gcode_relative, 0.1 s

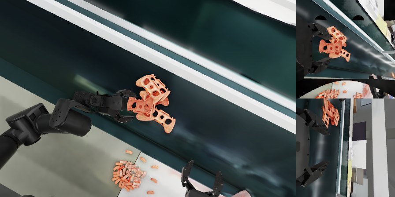R 478 -357 138, 94 22 -27, 23 -97 1, 108. L 489 25 110, 37 -46 -81, -87 -47 -13, 82. Camera 445 -85 1050, 12 8 -99, 58 -81 0

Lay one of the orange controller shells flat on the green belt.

T2 G91 G1 X-0.2 Y-2.7 Z-0.4 A-0.1 B0.1 C-0.2 S80.8
